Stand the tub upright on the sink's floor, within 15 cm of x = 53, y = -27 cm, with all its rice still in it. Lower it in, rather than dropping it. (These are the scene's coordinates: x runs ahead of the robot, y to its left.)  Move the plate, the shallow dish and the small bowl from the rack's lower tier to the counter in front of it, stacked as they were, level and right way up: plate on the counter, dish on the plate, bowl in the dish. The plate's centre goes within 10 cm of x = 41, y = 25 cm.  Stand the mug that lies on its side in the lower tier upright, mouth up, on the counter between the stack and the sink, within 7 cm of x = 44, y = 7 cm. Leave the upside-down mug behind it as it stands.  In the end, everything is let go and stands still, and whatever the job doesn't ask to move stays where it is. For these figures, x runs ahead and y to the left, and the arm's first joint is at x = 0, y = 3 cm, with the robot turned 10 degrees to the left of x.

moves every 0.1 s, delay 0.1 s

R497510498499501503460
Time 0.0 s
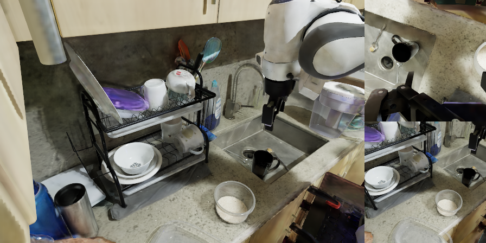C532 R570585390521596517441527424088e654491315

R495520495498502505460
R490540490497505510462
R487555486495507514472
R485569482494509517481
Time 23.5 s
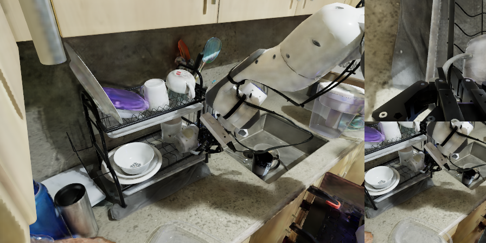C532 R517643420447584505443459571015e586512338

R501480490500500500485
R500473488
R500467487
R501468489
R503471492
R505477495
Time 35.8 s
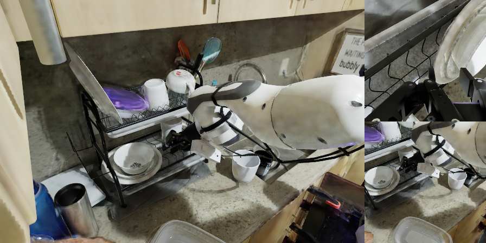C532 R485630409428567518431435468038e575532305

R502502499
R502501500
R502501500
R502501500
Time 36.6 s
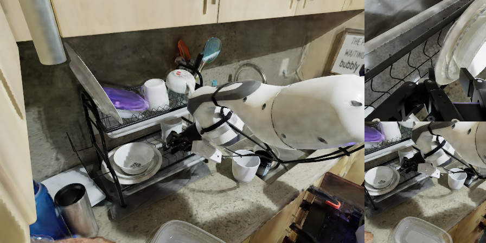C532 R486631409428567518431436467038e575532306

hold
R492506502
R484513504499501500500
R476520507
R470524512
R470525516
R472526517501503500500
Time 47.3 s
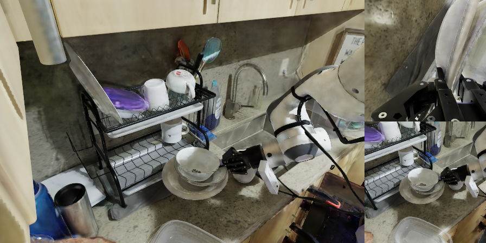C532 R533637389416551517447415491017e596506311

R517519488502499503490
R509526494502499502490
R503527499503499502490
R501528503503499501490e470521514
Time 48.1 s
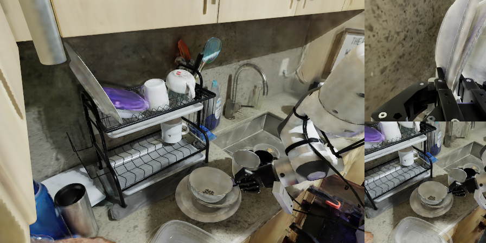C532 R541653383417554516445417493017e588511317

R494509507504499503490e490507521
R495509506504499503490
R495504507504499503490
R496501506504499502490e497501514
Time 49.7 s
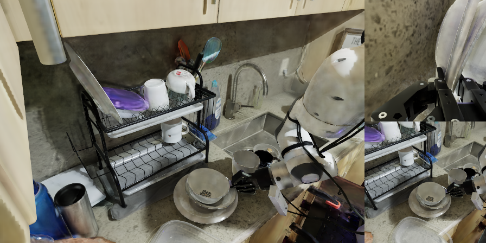C532 R540656385415551517447416489017e584514323

R501503499499500498523
R502506499499500496514e505494511
R504509499499500495505e504495513
R505511499499500494500
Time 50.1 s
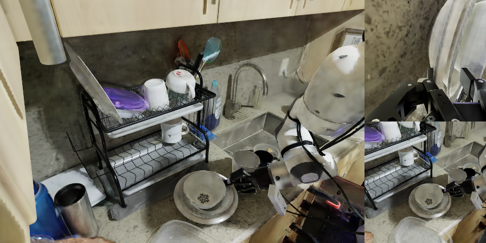C532 R538655385415550517448415490040e585513324

R514505497499499494500
R522499493499499494500
R532493490499498494500e529474516
R539487488499498494500e540467520
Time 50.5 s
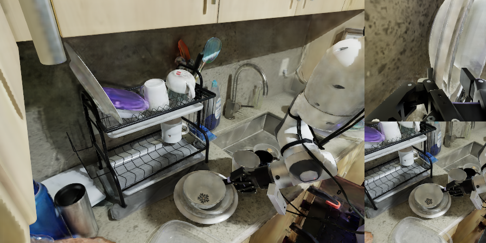C532 R539654386415550518448415491040e587510327

R540477488499498495500
R536468487499498496500
R528468486499498497500
R521472483498498497500
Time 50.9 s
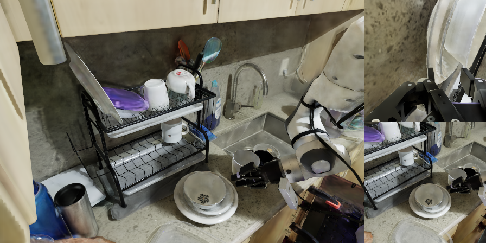C532 R548646387416551520446416490040e601501334

R516485481497497497500
R512495481497496496500
R511504483498496495500
R511510486499496494500
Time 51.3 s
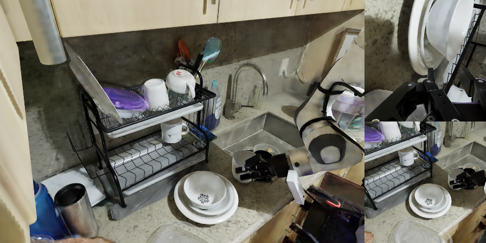C532 R549639386415549520449414492040e616494340

R511513489499496493500
R511514490500496493500
R509511493500496494500
R506508496500497496500
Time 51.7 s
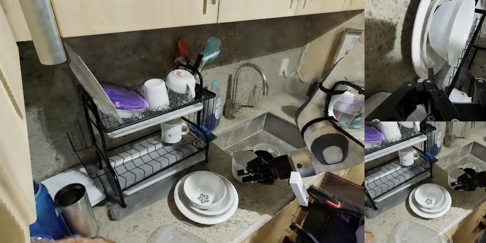C532 R551640383416551518447416492040e618493340

R504505500500499497500
R502503502
R500502502
R499501502
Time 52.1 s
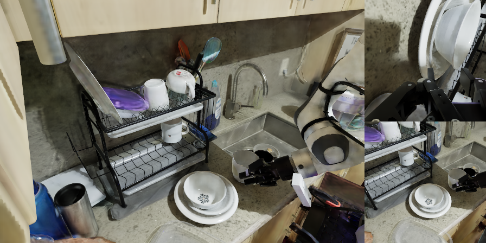C532 R553642382417554516444418491040e618493340

R499500502
R498500502
R497499502
R497499502
R498499501
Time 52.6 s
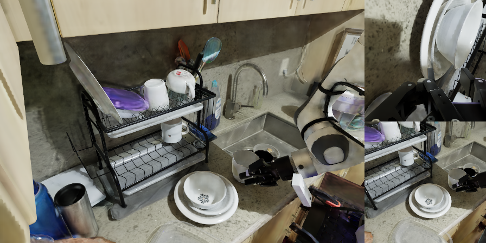C532 R553642382418554516444418490040e617493340

hold
hold
hold
hold
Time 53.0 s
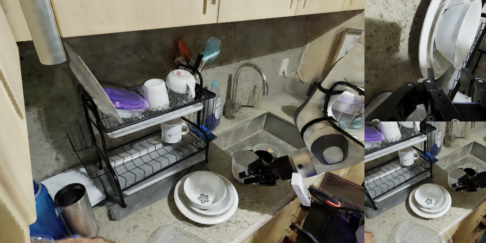C532 R552642382418554516444418491040e617493340

hold
hold
hold
hold
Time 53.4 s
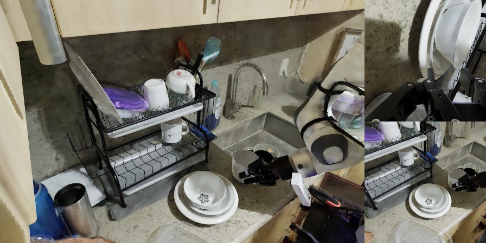C532 R552642382418554516444418491040e617493340

hold
hold
hold
hold
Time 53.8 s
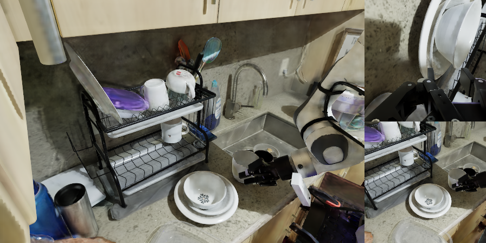C532 R552642382418554516444418491040e617493340

hold
hold
hold
hold
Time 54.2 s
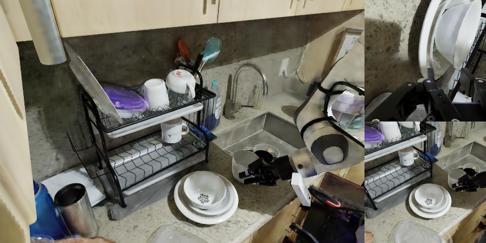C532 R552642382418554516444418491040e617493340

done
